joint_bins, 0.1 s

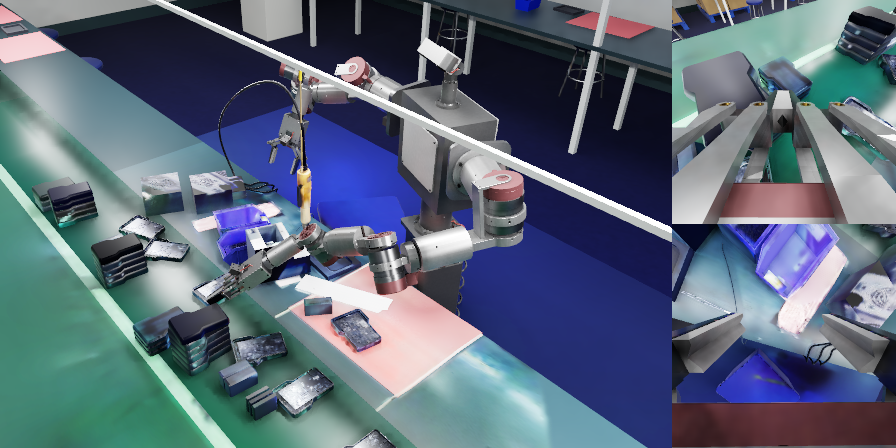R joints 137 -28 -87 -123 84 130 12, 324 -463 197, 33 1 -94, 62 -76 20, 82. L joints 7 80 25 -61 -33 40 -93, 683 86 144, 75 -24 -61, -31 -95 -1, 0. Camera 823 1473 1320, -28 -78 -56, -94 34 0

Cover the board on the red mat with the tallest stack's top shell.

128 128 128 128 128 128 128 253 126 126 127 123 127 131 129 0
